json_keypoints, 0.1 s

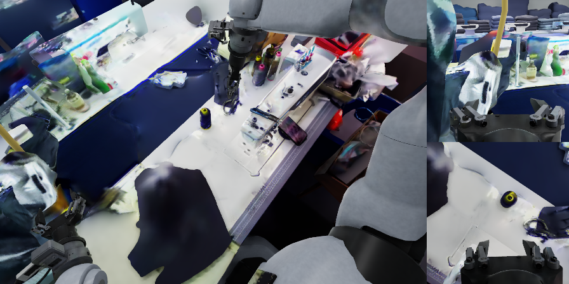R 495 -418 286, 10 2 -100, 57 -82 4, 61. L 654 204 224, 94 -15 -30, -15 -99 0, 90. Camera 204 14 852, 31 -36 -88, -76 -65 0
{"right": {"points": [483.0, -420.1, 405.8, 471.7, -384.5, 284.8, 517.5, -450.7, 287.9]}, "left": {"points": [541.4, 222.2, 259.7, 646.0, 150.1, 223.7, 663.0, 258.6, 223.3]}}

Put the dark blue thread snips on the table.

{"right": {"points": [449.4, -426.3, 417.0, 442.0, -391.6, 296.6, 476.3, -456.4, 298.2]}}
